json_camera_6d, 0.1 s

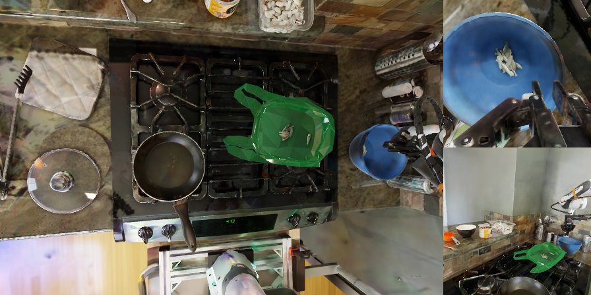R 524 -3 724, -21 -2 98, -79 -58 -18, 20. Camera 770, 21 1 -98
{"arm": {"position": [0.524, -0.003, 0.724], "rotation": [-0.572, 0.813, -0.108, -0.793, -0.582, -0.178], "gripper": 0.020}}

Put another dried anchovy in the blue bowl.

{"arm": {"position": [0.475, -0.009, 0.709], "rotation": [-0.587, 0.802, -0.113, -0.783, -0.598, -0.174], "gripper": 0.020}}
